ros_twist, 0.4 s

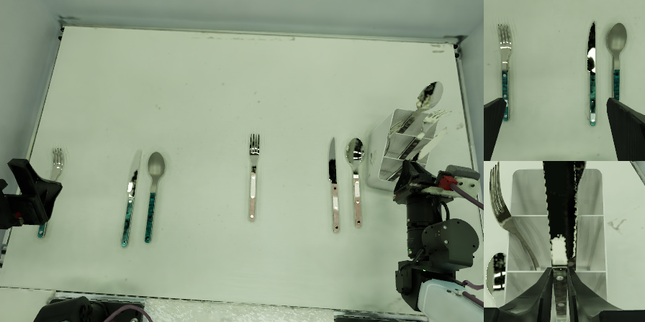R 352 -348 116, 99 -12 -11, -12 -99 -1, 12. L 239 348 268, 74 0 -67, 1 -100 1, 88. Camera 157 -4 749, 28 2 -96, 6 -100 -1

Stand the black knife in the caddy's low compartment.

right_twist: {linear: {x: -0.001, y: -0.004, z: -0.001}, angular: {x: 0.01, y: 0.00, z: -0.01}}
right_gripper: {position: 0.030}
left_twist: {linear: {x: 0.000, y: 0.000, z: 0.000}, angular: {x: 0.00, y: 0.00, z: 0.00}}
left_gripper: {position: 0.089}
